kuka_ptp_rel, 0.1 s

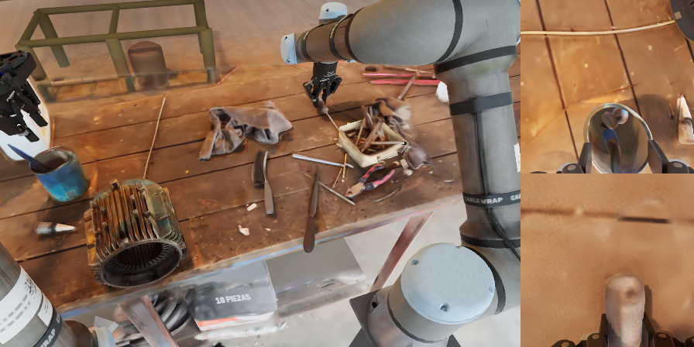R joints -91 -134 -75 -61 90 -6, 735 -498 19, 0 -1 -100, 7 -100 1, 30. L joints -76 -107 -89 -80 79 119, 602 310 206, -5 -21 -98, -97 26 0, 52. Camera -127 -3 715, 64 -21 -74, -30 -95 0

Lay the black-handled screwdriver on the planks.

R: PTP_REL {A1 0.00, A2 0.09, A3 0.19, A4 -0.29, A5 0.00, A6 0.07}
R: GRIP(0.1)
